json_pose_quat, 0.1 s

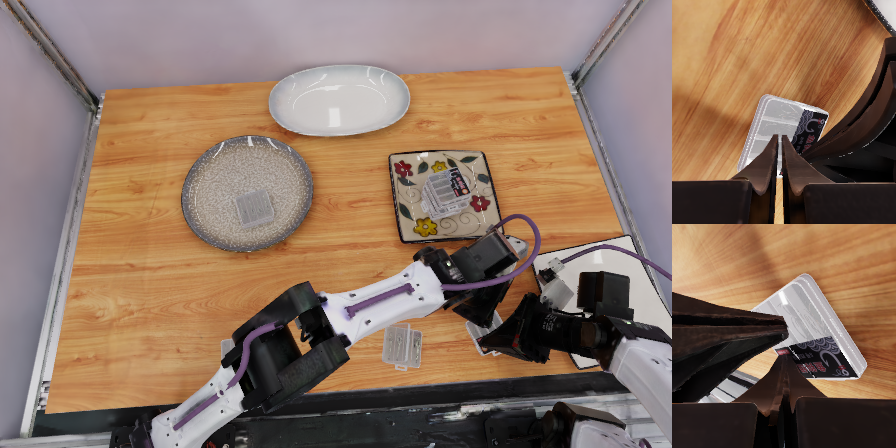R 161 -235 24, 31 54 -79, -34 -71 -62, 0. L 196 -238 26, -5 -64 -76, -60 -59 54, 0. Camera 50 43 795, 40 -1 -91, -2 -100 0
{"right": {"position": [0.161, -0.235, 0.024], "rotation": [0.313, -0.920, 0.217, -0.092], "gripper": 0.000}, "left": {"position": [0.196, -0.238, 0.026], "rotation": [0.333, 0.888, -0.306, 0.087], "gripper": 0.000}}

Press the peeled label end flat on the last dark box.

{"right": {"position": [0.160, -0.238, 0.031], "rotation": [0.301, -0.924, 0.213, -0.101]}, "left": {"position": [0.196, -0.231, 0.067], "rotation": [0.326, 0.891, -0.302, 0.090]}}
